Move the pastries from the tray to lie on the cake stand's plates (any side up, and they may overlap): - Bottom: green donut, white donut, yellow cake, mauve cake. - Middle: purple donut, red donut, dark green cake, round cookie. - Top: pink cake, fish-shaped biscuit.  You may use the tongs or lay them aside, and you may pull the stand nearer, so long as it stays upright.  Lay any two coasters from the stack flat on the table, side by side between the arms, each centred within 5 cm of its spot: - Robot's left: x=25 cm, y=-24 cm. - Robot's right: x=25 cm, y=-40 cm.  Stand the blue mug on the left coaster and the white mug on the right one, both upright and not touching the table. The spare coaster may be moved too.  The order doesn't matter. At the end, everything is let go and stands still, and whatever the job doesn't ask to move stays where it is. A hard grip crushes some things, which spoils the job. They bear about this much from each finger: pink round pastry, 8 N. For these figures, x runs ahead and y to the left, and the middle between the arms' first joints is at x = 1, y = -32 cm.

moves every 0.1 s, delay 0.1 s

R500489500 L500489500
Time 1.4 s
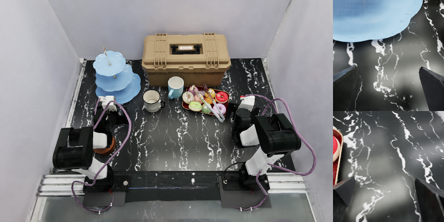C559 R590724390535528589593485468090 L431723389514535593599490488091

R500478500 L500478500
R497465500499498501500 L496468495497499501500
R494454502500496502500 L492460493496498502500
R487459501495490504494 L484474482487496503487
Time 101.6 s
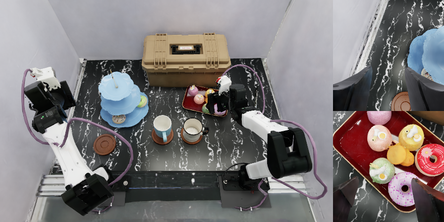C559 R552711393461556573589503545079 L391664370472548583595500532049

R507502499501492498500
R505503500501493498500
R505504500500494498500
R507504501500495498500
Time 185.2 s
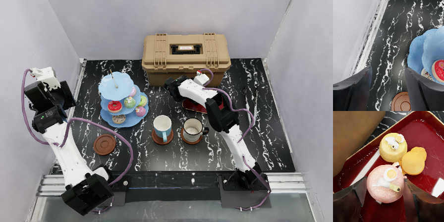C559 R538719411573544552558501418052 L391664370472548583595500532049

hold
R500506499
R500507499
R500507499
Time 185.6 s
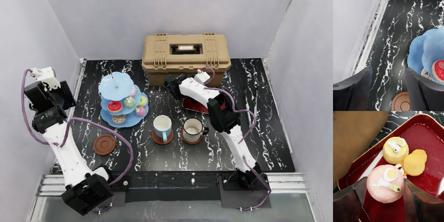C559 R537716411572545553558504419052 L391664370472548583595500532049

R500506499
R501506499
R501506500
R501506500
R500505499
R500505499
R491499496499495499500
R482493493500490498500
R468483489500482498500
R453467486502476499500
R443449487505472501500
R440440489507471503500
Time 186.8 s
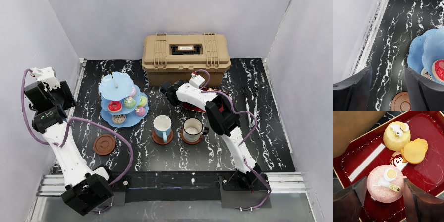C559 R530717406566545561569496428052 L391664370472548583595500532049

R443442490506471502500
R446448490504471500500
R446450489503471499500
R445448487503471500500
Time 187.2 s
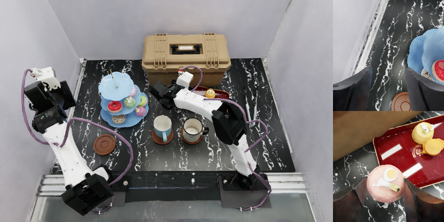C559 R514704401545543578587499450052 L391664370472548583595500532049

R444444485504470501500
R444440484504470501500
R443437484505470502500
R442435485505470503500
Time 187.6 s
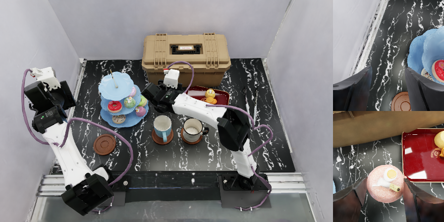C559 R499694396524543587597496476052 L391664370472548583595500532049

R440432485506469504500
R456442490506477505500
R456441488506477506500
R457444488505477506500
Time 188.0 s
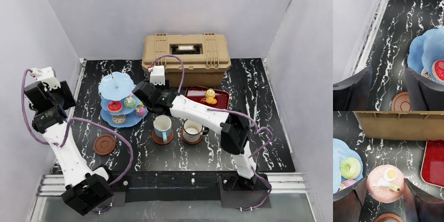C559 R484684391502543590600494500052 L391664370472548583595500532049

R452444486506475507500
R456452486505477506500
R454465484505476505500
R450470484505475505500
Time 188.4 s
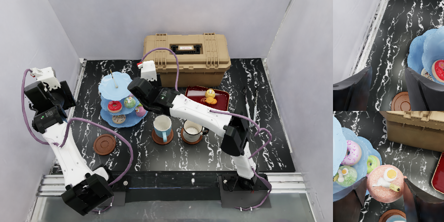C559 R474673388484542589598496520052 L391664370472548583595500532049

R456475488505478505500
R451479487505477505500
R447484486505475506500
R452484488505478506500
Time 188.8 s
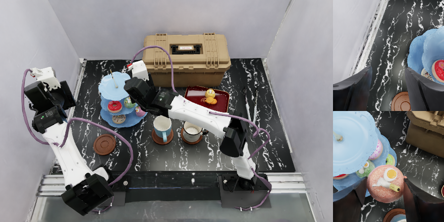C559 R464671384468543584593496538052 L391664370472548583595500532049

R448485487505476507500
R445482487505475508500
R453478490505479509500
R456482498506484508500
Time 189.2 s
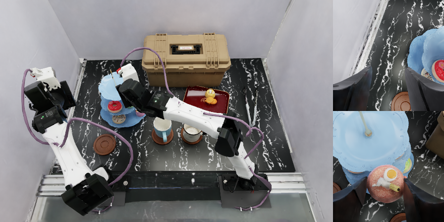C559 R453673380453544576584496554052 L391664370472548583595500532049

R461484505505488508500
R463484510506490508500
R469490510505492507500
R477492509504494506500
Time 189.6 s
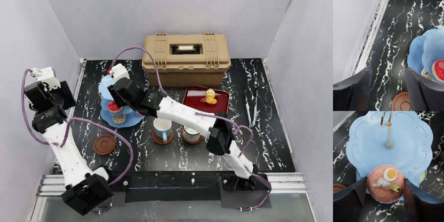C559 R444674381445542572578497562052 L391664370472548583595500532049

R481489509504496506500
R484485509505497507500
R487487509505497506500
R490491508504497505500
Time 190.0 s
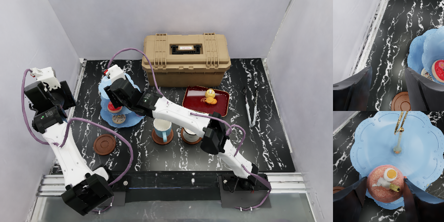C559 R440677382443542571577498564052 L391664370472548583595500532049

R489491509504497506500
R488493510504497506500
R488493510504498506500
R489493509504498505500
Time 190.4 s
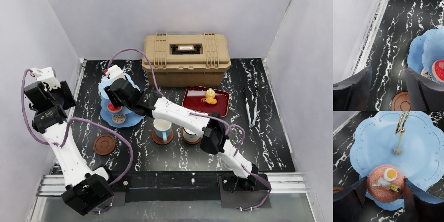C559 R440677383442542570577498564052 L391664370472548583595500532049

R491493508504498505500
R492493508504498504500
R492493508504498504500
R492493508504498504500
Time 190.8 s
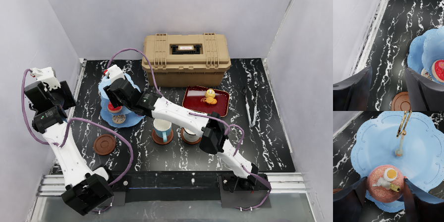C559 R439677383442541570576498564052 L391664370472548583595500532049

R493493507503498504500
R496494506503499503500
R497495503
R498494499
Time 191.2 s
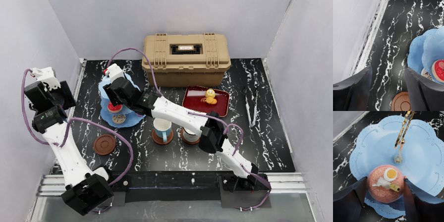C559 R438677386440538571576498565052 L391664370472548583595500532049

R497494496
R497494496
R498494496
R499494498
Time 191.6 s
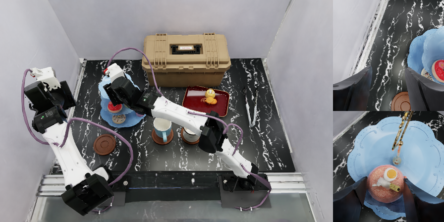C559 R438677386440538571576498565052 L391664370472548583595500532049

R500495499
R500495499
R500496499
R501496499
R501496499
R501496499
R501496499
R501496499
R501497499
R501497499
R501497499
R501497499
R501497499
R501497499
R501497499
R501497499
R501497499
R501498499
R501498499
R500498499
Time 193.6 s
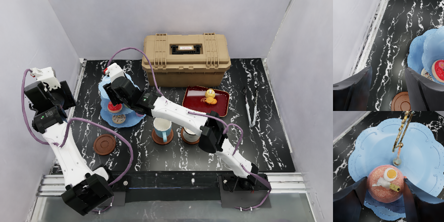C559 R437677386440537571576498565052 L391664370472548583595500532049

hold
hold
hold
R500501500500500500514
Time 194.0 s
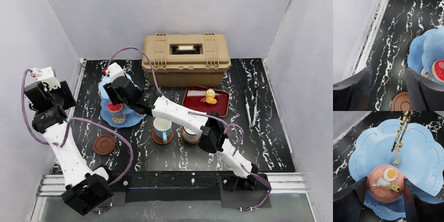C559 R438676386440537571576498565052 L391664370472548583595500532049

R500501500500500500511
R500501500500500500508
hold
hold
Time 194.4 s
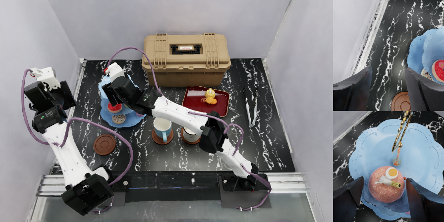C559 R438676386440537571576498565064 L391664370472548583595500532049

hold
R502493498
R504485496500500501500
R509479490
R514474484499500500500
R524474478
R531480475
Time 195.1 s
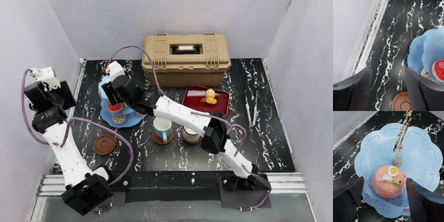C559 R439670383438535571575500566064 L391664370472548583595500532049

R541496483499502497500
R544504493500502498500
R545510502500503499500
R543511509501504500500
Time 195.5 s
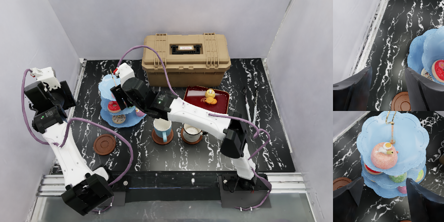C559 R450666375438537569574499567064 L391664370472548583595500532049

R543510514501504501500
R543510516501504502500
R531508513
R529508514502503501500
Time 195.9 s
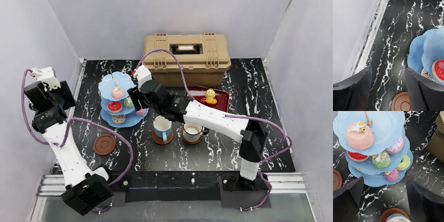C559 R467670376442538572578499563064 L391664370472548583595500532049

R529511516502504501500
R537519518501505499500
R531517517500505498500
R531515520501506499500
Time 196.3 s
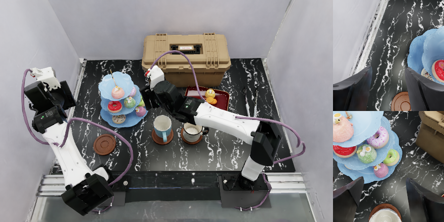C559 R475672379444536575580500560064 L391664370472548583595500532049

R530515520501507499500
R536522523501509498500
R531519522500508498500
R531518523501509498500
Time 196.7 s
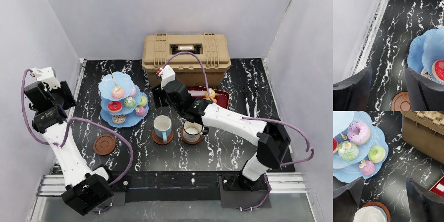C559 R487676384450536579585501553064 L391664370472548583595500532049

R533517523501510499500
R539521524501511498500
R534518522501510498500
R535517523501511499500
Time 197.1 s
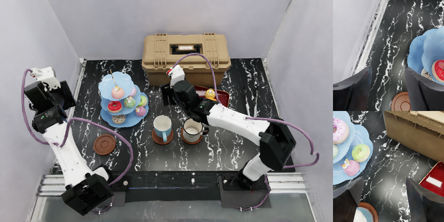C559 R497681389457536583589501546064 L391664370472548583595500532049

R535517523501511499500
R541520525501512498500
R536518523500511498500
R535518522500511498504
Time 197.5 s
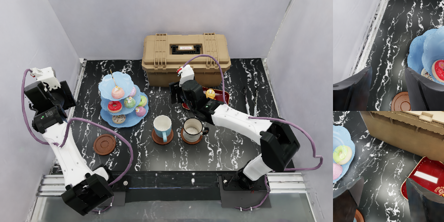C559 R507685394465535587593501537064 L391664370472548583595500532049

R535520522500511498500
R540524523500512498500
R536522521500510498500
R535523521500510498500
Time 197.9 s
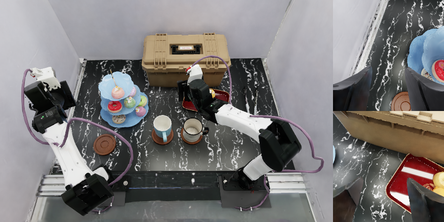C559 R517689399473535590596501528066 L391664370472548583595500532049

R534525521500509498500
R537530523500509498500
R532530521499508498500
R529534521498507497500
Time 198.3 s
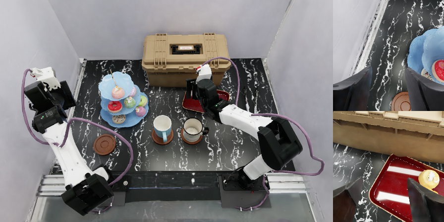C559 R528693405482533593598502519066 L391664370472548583595500532049

R527539521498505497500
R532544522497506496500
R529541519497504496500
R527539518497504496500
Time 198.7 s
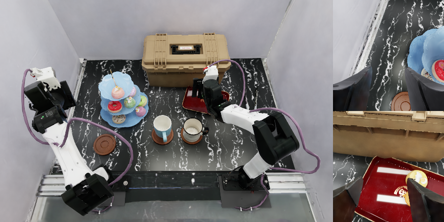C559 R537699410489533594599502511066 L391664370472548583595500532049

R523535517498503497500
R523535517498503497500
R524536515497503497500
R520534513497502496500
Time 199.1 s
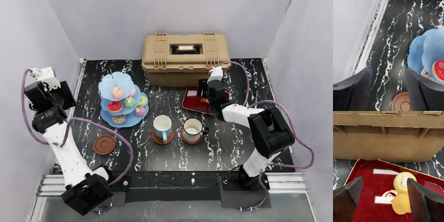C559 R544705414494532595600502506066 L391664370472548583595500532049

R513527509497500497500
R510525507497500497500
R510525506496500496500
R512527506496500496500
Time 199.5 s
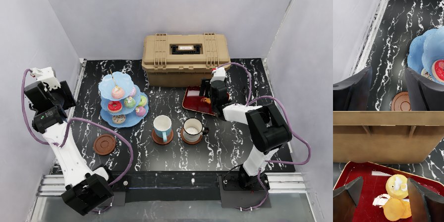C559 R547708417496531595600503504066 L391664370472548583595500532049

R513530506495501496500
R513530505495501496500
R512529505495500496500
R511528504495500496500
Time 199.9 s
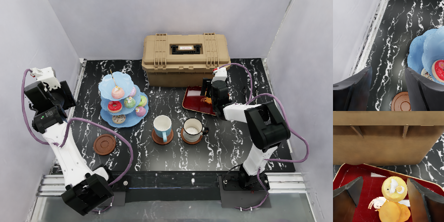C559 R549709418497530595600503502066 L391664370472548583595500532049

R509527503495500496500
R507525502494500496500
R506525501494499496500
R506524501494499496500
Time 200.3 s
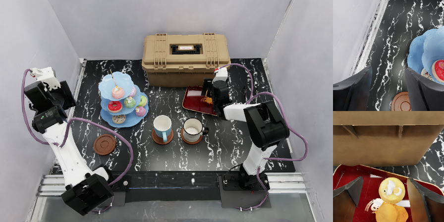C559 R551710419498530595600503502066 L391664370472548583595500532049

R506524501494499496500
R506524501494500496500
R505521500495500497500
R502513500497500498500
R501503500
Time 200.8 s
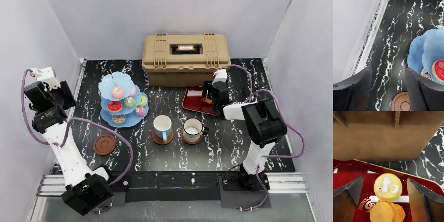C559 R552715419499534594600500501066 L391664370472548583595500532049

R500500500
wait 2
R500509500
R500516500
R501517500
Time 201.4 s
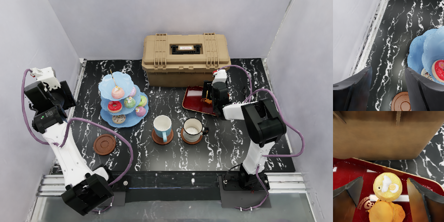C559 R552717419498535594600499502066 L391664370472548583595500532049

R501519499
R501513500
R500510502
R500509501
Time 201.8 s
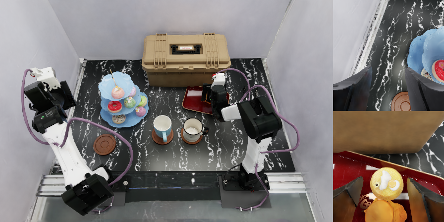C559 R552723419499537593600499502066 L391664370472548583595500532049

R500507500
R501505500
R500506500
R500508500
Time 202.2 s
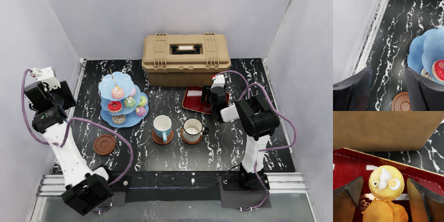C559 R552726419499536593600499502066 L391664370472548583595500532049

R500508500
R500506499
hold
hold
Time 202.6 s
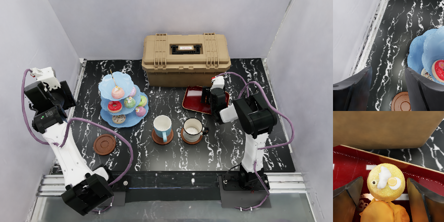C559 R552728419499536593600499502066 L391664370472548583595500532049

hold
hold
hold
hold
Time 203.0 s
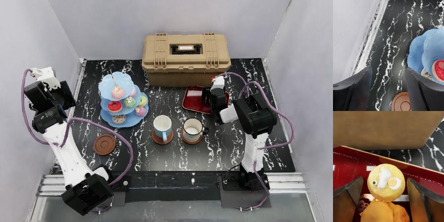C559 R552728419498535594600499502066 L391664370472548583595500532049

hold
hold
hold
R500500500500500500494
R500500500500500500494
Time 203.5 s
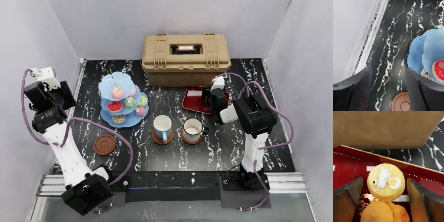C559 R552728419498535594600499502066 L391664370472548583595500532049

R500500500500500500488
R500500500500500500488
R500500500500500500488
R500500500500500500488
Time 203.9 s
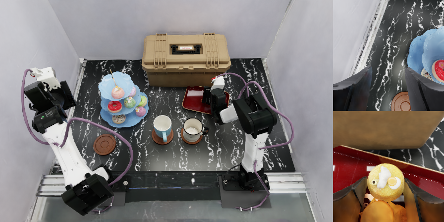C559 R552728419498535594600499502052 L391664370472548583595500532049

R500500500500500500488
R500500500500500500488
R500500500500500500494
R500500500500500500494
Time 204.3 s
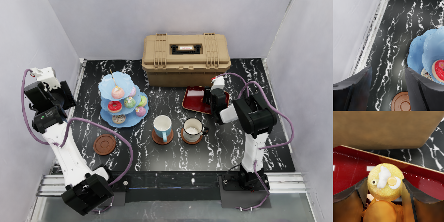C559 R552728419498535594600499502047 L391664370472548583595500532049

R500488501502500501494
R499476503505500501504
R499466503504500501500
R499456503504500501500
R499458503504500501500
